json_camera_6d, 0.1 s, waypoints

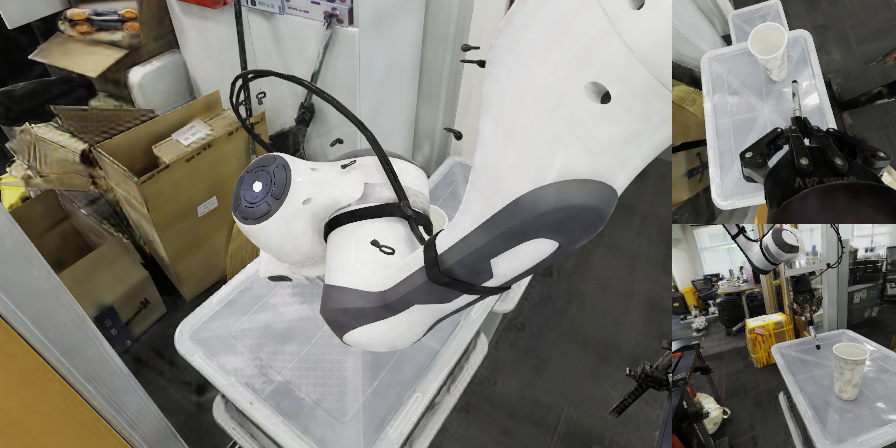R 53 99 687, 36 37 86, 63 58 -51, 18. Camera 729, -5 -71 -70
{"arm": {"position": [0.053, 0.099, 0.687], "rotation": [0.687, -0.726, 0.032, 0.634, 0.577, -0.515], "gripper": 0.018}}

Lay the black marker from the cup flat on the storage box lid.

{"arm": {"position": [0.045, 0.156, 0.729], "rotation": [0.510, -0.857, -0.079, 0.741, 0.484, -0.465], "gripper": 0.000}}
